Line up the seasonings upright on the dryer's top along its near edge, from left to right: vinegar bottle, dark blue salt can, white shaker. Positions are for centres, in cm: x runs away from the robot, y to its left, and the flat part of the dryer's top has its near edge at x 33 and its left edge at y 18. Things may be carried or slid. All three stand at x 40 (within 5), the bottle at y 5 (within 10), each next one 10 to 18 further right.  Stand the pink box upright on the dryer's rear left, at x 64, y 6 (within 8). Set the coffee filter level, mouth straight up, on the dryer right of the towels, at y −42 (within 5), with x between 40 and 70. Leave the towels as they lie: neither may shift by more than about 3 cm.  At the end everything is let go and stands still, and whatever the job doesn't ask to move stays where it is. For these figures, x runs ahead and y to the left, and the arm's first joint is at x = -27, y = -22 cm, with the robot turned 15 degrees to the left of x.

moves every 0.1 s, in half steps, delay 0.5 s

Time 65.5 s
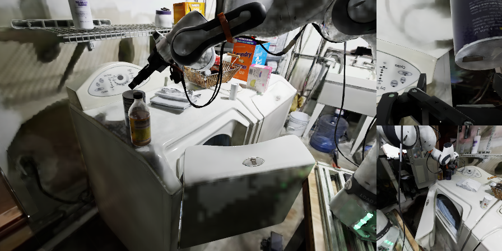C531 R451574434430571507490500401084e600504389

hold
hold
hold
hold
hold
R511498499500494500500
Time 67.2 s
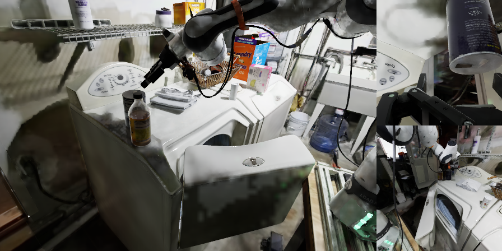C531 R461572433429570494508500400084e610500394

R521496498500486500500
R520496497500486500500
R515494500499490502500
R514494502498492501500
R513494504498492501500
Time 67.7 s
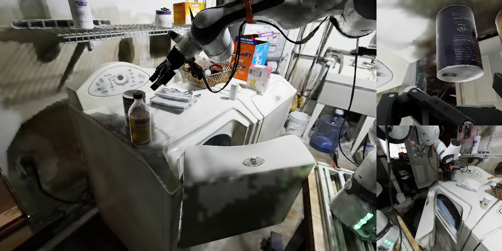C531 R468573431431571484523500403084e616499397

R509492505498494499500
R505492506
R501490504
R499490504
R498490506
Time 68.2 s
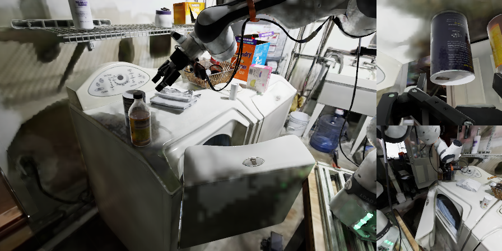C531 R471574430433571479530500405084e618498398

R498490508
R498490508
R498490508
R496492505
R495494503
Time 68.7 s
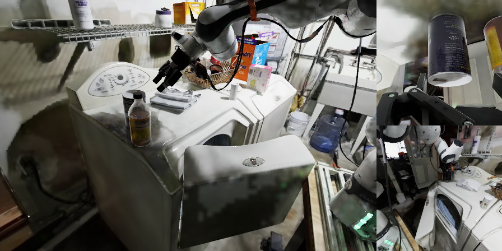C531 R473574429433571478532500405084e619498398

R496498501
hold
hold
hold
hold
hold
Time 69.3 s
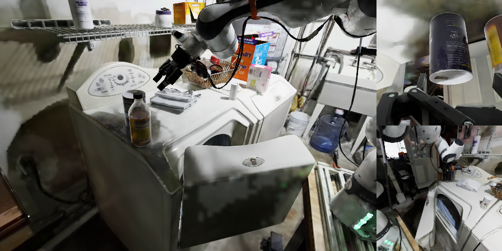C531 R473573430433571477532500405084e619498398

hold
hold
hold
hold
hold
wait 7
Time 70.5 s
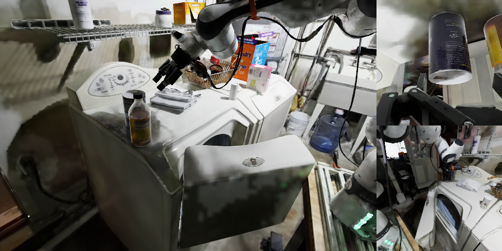C531 R472573430433571477532499405084e619499399

R487514496
R473530492
R455550489
R443560487
R445558490
R448550493
R454540499
R462530503
R471520506
R476516505
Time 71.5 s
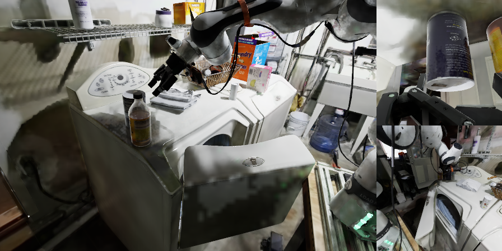C531 R467579427434571476534500406084e614502400

R480512504
R482512505
R484510506
R484510506
R484510504
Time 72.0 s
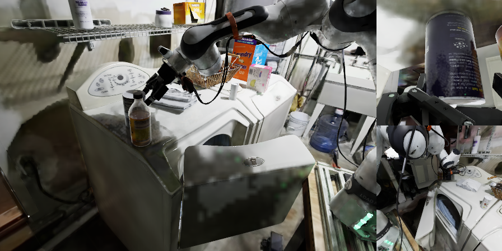C531 R460587425434571476534500406084e608508403

R486508504
R490506505
R492502506
R494500507
R496500505
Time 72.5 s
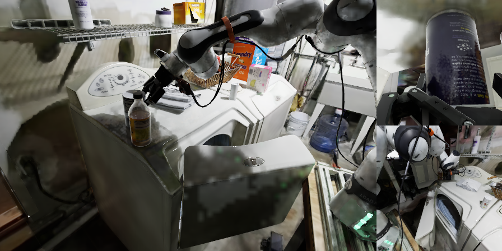C531 R458590424434571475534500406084e606511403

R498500506
hold
R501500502500500500460
R502500501502500501460
R502500501502500501460
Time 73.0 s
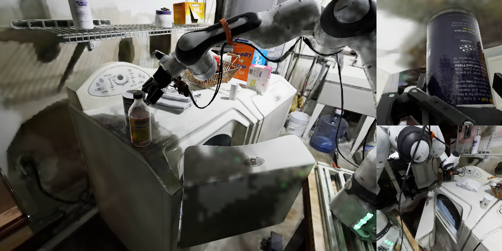C531 R456591425434571476534500406084e604512404

R502500501500500500460
R502500501500500500460
R502500501500500500460
hold
hold
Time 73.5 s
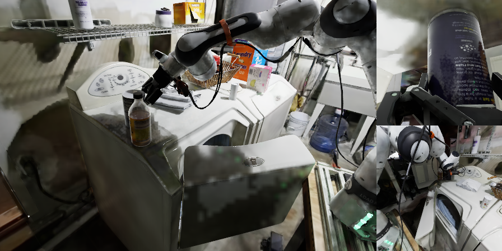C531 R456591425433571477532499405080e604512403

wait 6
R502482501
R502464501
R525450499500506500490
R549436498500512500490
R578438492500518500490
R601448484500520500490
R599462477500518500490
R605476475501520498490
R607482475502522499490
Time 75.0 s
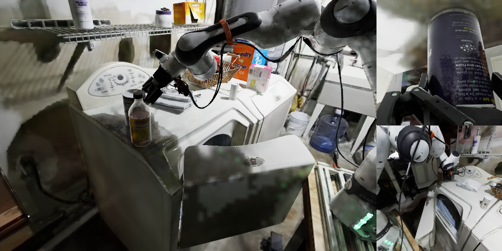C531 R457590426433571478531500405080e605511403

R594482478502518499490
R596482480505516497490
R591482483505516497490
R584480485506516500490
R562482487506510500490
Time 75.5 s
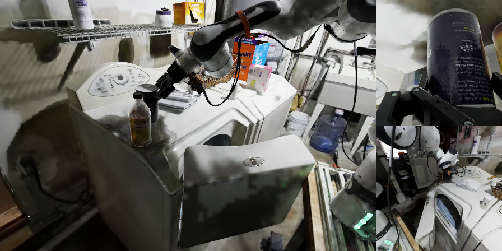C531 R470584426430570485519498402080e616501399

R547494489506506500490
R532502491506504500490
R519500491
R511502493
R502500492
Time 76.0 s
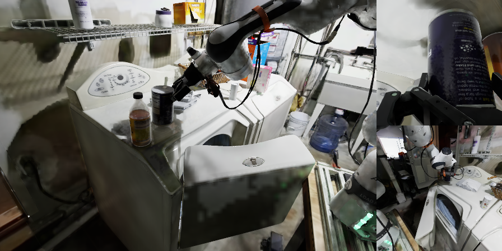C531 R485584425429570493507497400080e625493393

R497494495
R493496494
R491496495
R488500497
R487502496
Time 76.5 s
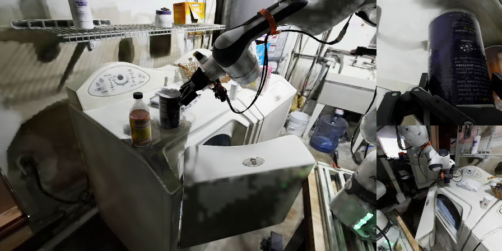C531 R491588424430572496504499400080e627491391

R487498496
R487496494
R489496495
R489496495
R489496495
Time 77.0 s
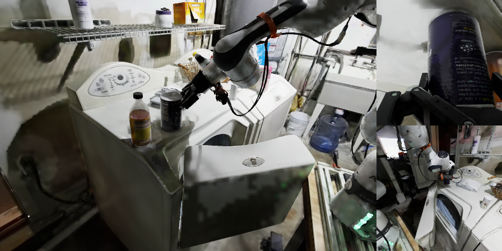C531 R492590424431572497504500400080e627491392

R489496495
R491496495499498502514
R493496496
R495496496
R496496499
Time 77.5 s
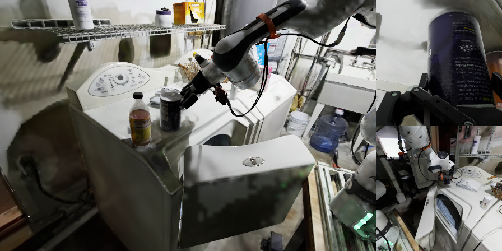C531 R491591424430572498504500400080e627492393

hold
hold
R504504499
R504504499
R504504499
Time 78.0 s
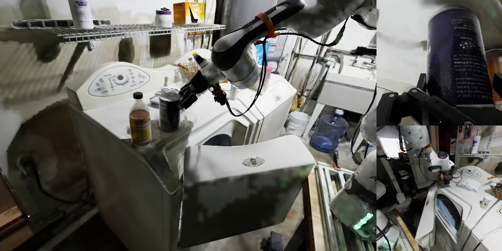C531 R490590423429571497505501400084e627492393

R504504499
R502502499
R502502499
R502502499
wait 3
R515488500499500496500
R527476500498500491500
R533452501501500484500
R535430502500502477500
R529400507504506466500
R526380512507508454500
R540394535507518456500
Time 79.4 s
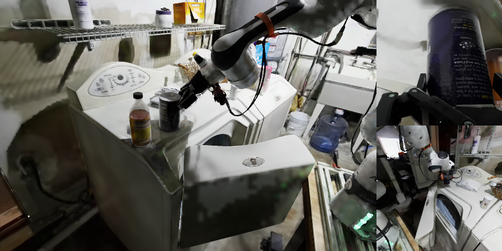C531 R490590423430571496505500400084e627491392

R555418554504526464500
R568450568502530471500
R575484576500532479500
R577502579499532483500
R577512579498534487500
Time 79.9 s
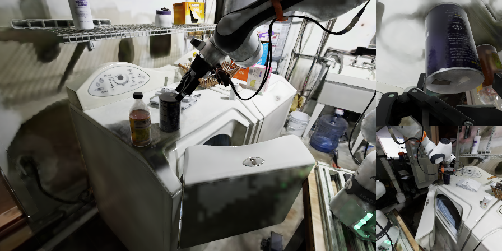C531 R493577423442581493507497400084e627485378

R563514562499526489500
R565514563499526489500
R569516562499528489500
R579518571500532487500
R568518558499526489500
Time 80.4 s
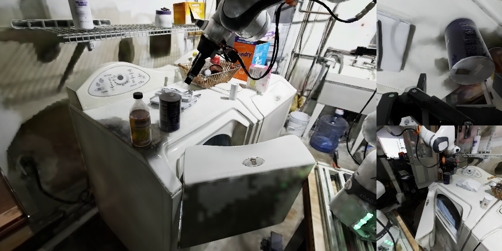C531 R504567434454589502490497401084e629482368

R570518558499528489500
R572520561499530489500
R580520567500532487500
R569520556501526488500
R570518558499526489500
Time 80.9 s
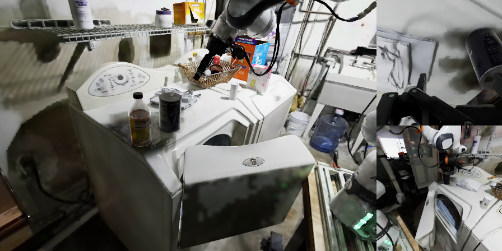C531 R514568446458591506475495403084e630482368

R572518561499528489500
R578520567497532489500
R567518557499526489500
R564516559499526489500
R565516561497528489500
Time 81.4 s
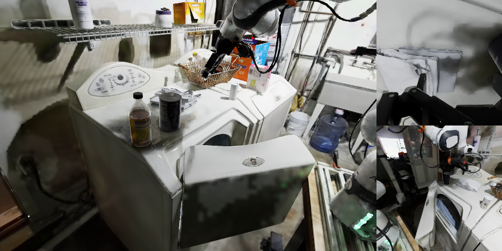C531 R525569457463592510460494409084e631482369

R569516568497530491500
R555516560496524493500
R554516564496524493500
R555518568496526493500
R561520576496530493500
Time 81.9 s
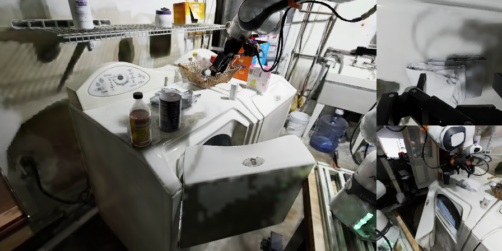C531 R536570467469594514446495416084e632482370

R550518565496524493500
R551520567496526493500
R554520570494526492500
R561520576494530492500
R550518565495524494500
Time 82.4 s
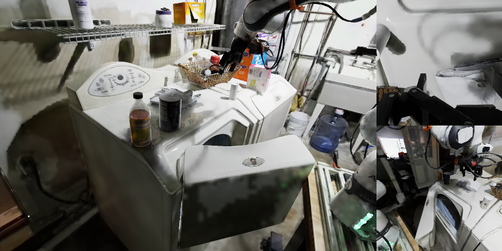C531 R548571477476595518433496426084e634482373

R545518561495522494500
R538518555495520494500
R535518552497520495500
R532518547497518495500
R527518541497514495500
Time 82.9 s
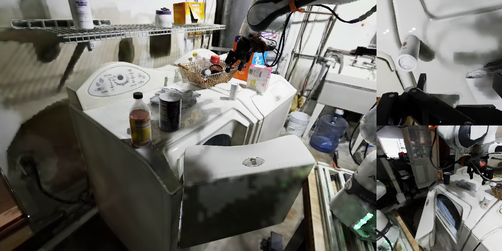C531 R559572488482597519422498438084e635484378

R521518535497512495500
R513516527499508496500
R511516526499508498500
R512516524499508498500
R514518525499508496500
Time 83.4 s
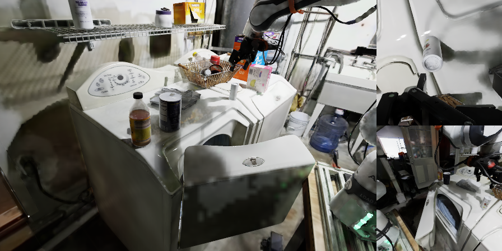C531 R566572496486597519415498447084e636485383

R515518525499508496500
R514518525499508496500
R510518522499506496500
R505516518
R502516515
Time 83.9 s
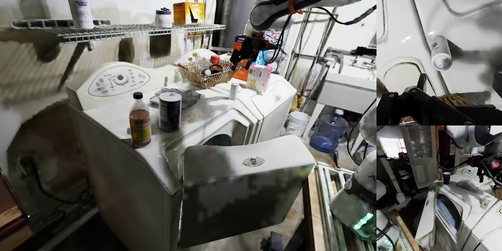C531 R569572499488597519413498451084e637486385

R500516513
R501516511
R501516511
R499516510
R498510508
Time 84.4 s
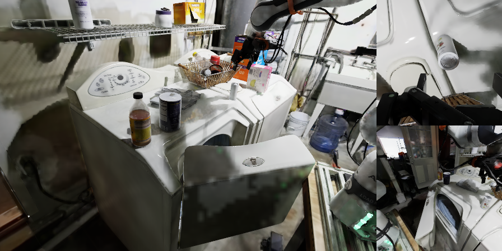C531 R571573501489598519412499453084e637486387

R496506505
hold
R498496499
R499496498
R501496496
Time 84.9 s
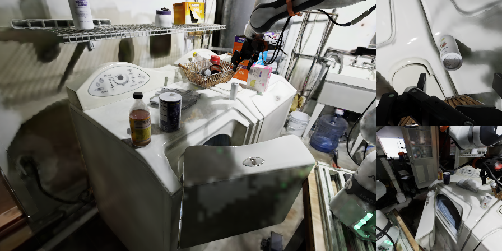C531 R571574502491598519411500454084e637487388

R503498497
R505500497
R505500497
R505500497
R505500497
